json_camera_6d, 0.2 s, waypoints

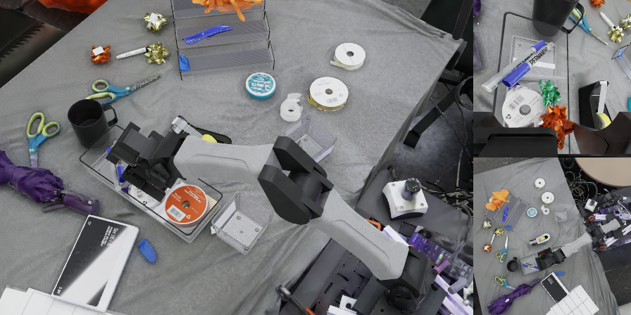R -149 42 1263, -21 -1 98, 54 -83 11, 71. Camera 1151, 0 -53 -85
{"arm": {"position": [-0.149, 0.042, 1.263], "rotation": [-0.812, -0.556, -0.179, 0.545, -0.831, 0.112], "gripper": 0.071}}

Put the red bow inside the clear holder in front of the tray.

{"arm": {"position": [-0.150, 0.040, 1.260], "rotation": [-0.808, -0.560, -0.185, 0.549, -0.828, 0.110], "gripper": 0.072}}
